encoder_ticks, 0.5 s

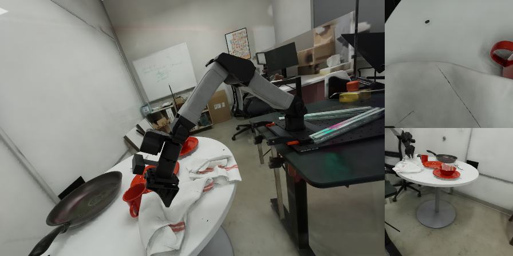R joints 24 138 100 -13 -6 -7, 516 246 62, 54 36 -76, 55 -83 0, 30. Camera 280 567 391, 22 -93 -30, -94 -12 -30
2324,3614,3191,1906,1978,1969,30

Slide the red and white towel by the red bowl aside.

2373,3603,3170,1920,2036,2028,30
